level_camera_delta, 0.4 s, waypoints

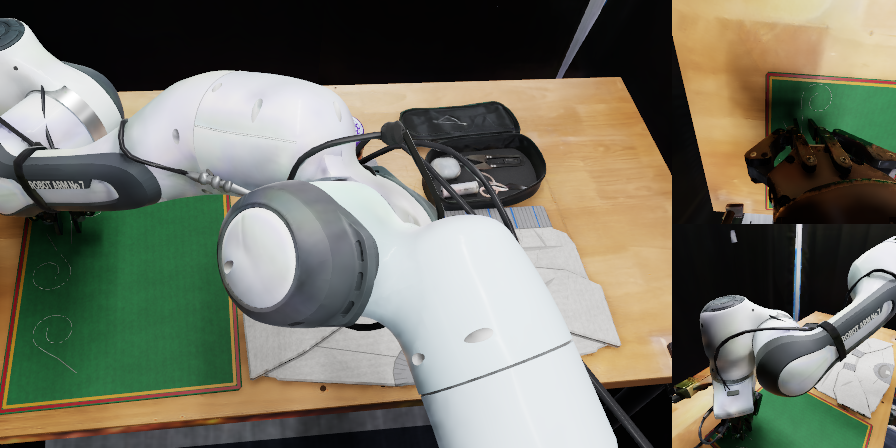R -329 836 574, -1 100 0, 98 1 19, 19. Camera 856, 6 81 58, 100 -8 0

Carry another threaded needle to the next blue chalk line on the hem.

R500518498500500500501
